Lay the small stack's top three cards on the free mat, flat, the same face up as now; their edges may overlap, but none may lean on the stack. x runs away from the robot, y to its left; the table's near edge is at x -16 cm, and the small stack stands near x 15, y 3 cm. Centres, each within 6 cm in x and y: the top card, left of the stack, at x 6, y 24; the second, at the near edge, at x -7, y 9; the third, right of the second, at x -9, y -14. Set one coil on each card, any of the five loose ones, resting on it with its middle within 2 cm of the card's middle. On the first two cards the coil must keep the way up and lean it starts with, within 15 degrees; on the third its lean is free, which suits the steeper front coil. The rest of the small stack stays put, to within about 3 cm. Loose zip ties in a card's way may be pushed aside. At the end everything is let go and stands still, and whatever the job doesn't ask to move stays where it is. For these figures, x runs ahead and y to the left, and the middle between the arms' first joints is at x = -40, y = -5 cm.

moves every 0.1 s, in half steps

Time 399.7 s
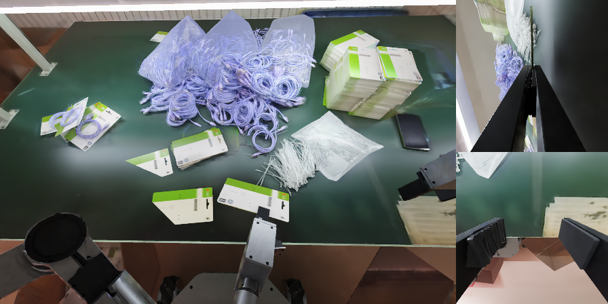C558 R610604287499600498600501496072e617585247 L522618281531547583484588456001e444563261

L520536471500508500500e483544467
L509538485e471558464
L496540493
L499520498
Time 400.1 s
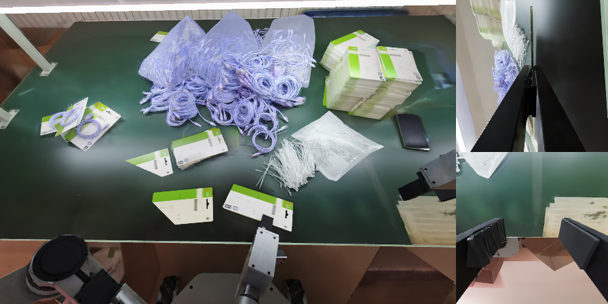C558 R610604287499600498600501496072e617585247 L524625279534547582482588457001e441571256

L500506500
hold
hold
hold
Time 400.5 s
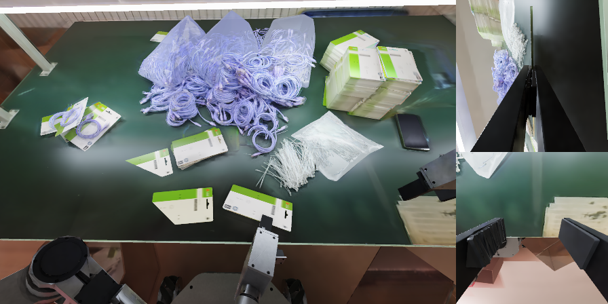C558 R610604287499600498600501496072e617585247 L524625279534547582482588457001e441572255

L500500500500500500540
L501500502500500500540
L501500502500500500540
L500498500500500500532
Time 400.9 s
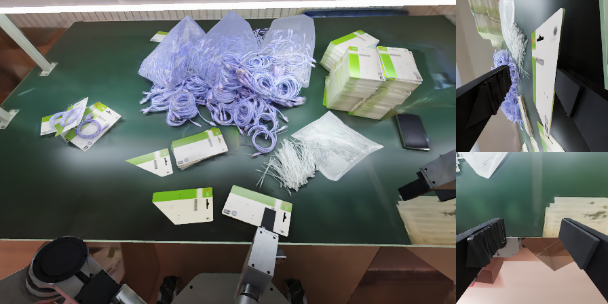C558 R610604287499600498600501496072e617585247 L524625279534547582482588456062e441572255

L498498501500500500517
L501500502
L497494490
L492486478
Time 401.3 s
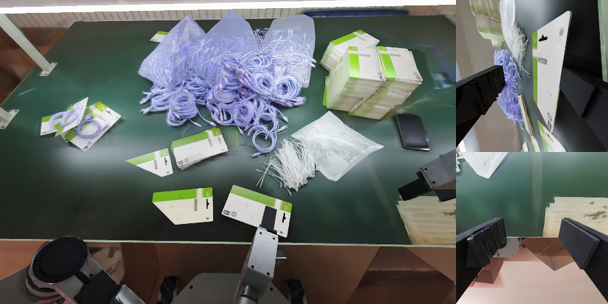C558 R610604287499600498600501496072e617585247 L523624278534547582482588457072e440572255

L491470486
L493458498
L481468521494492492500
L466482541490486485500
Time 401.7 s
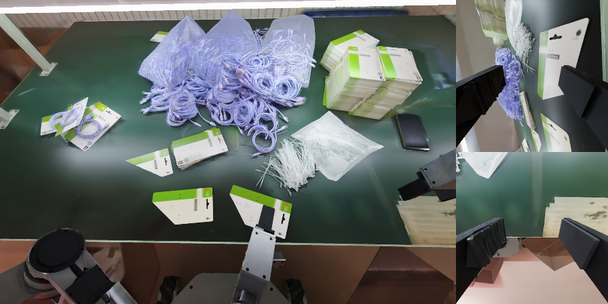C558 R610604287499600498600501496072e617585247 L520617279533548581487588453072e437571259

L442488568484476477500
L427492588479470471500
L418494598478468469500
L415492598478468469500
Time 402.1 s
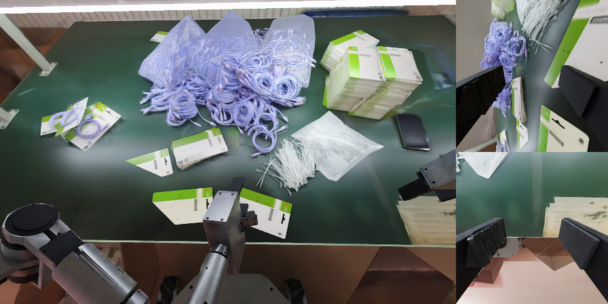C558 R610604287499600498600501496072e617585247 L506615297527554580516579441072e422572268

L415492598479468468500
L416492600478468466500
L416492600476468468500
L413490599478468469500
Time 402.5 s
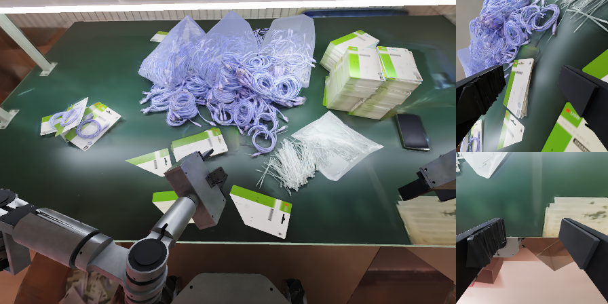C558 R610604287499600498600501496072e617585247 L489613317523562575548560436072e402571274

L415492598478468469500
L415492598479466468500
L415490598479466468500
L415490598478468469500
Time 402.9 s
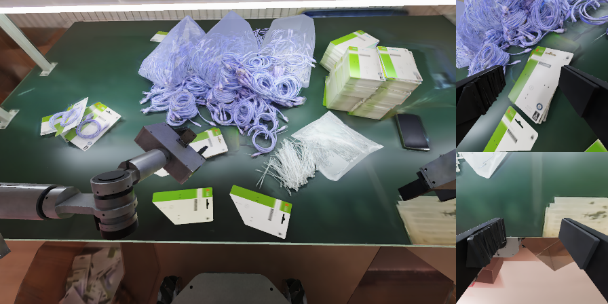C558 R610604287499600498600501496072e617585247 L473612337521569569574535443072e386569276

L415490598476468468500
L415490598478466466500
L426490599479466468500e473490502
L439492599478468469500e494490508
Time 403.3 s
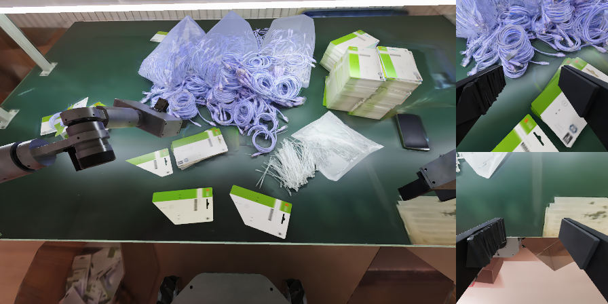C558 R610604287499600498600501496072e617585247 L456611358522575562591507460072e378565277

L468498591488482482500
L493500583498494494500
L506500557
L510498538
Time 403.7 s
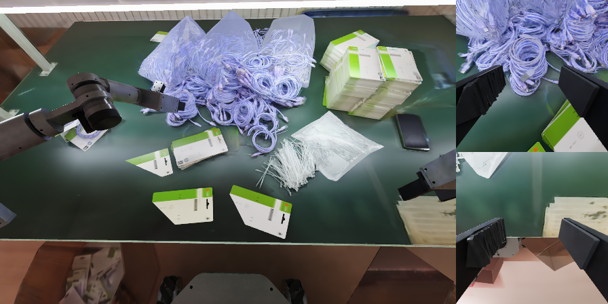C558 R610604287499600498600501496072e617585247 L454611373523576561594500465072e382562280

L508500519
L502498506
hold
hold
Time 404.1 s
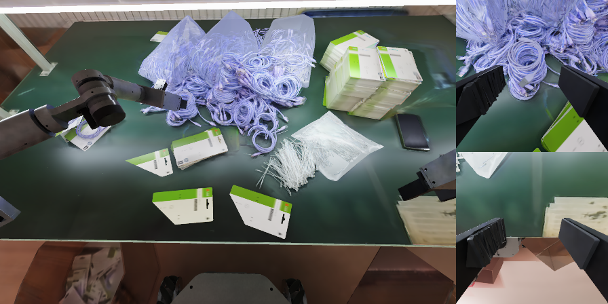C558 R610604287499600498600501496072e617585247 L455611374523576561594500465072e385561282

L515506521500500500460
L530514540500500500460
L543518555500498500476
L550522565500498500488
